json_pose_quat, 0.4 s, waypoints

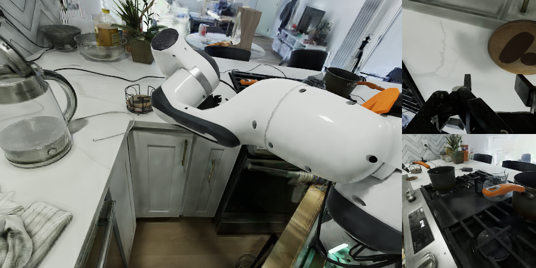R 640 113 81, 18 -58 -79, 63 69 -36, 54. Camera 201 600 472, 48 -62 -62, -70 -69 15
{"arm": {"position": [0.640, 0.113, 0.081], "rotation": [0.186, 0.294, 0.900, -0.263], "gripper": 0.054}}

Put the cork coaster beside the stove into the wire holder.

{"arm": {"position": [0.601, 0.144, 0.078], "rotation": [0.256, -0.042, 0.867, -0.426], "gripper": 0.055}}
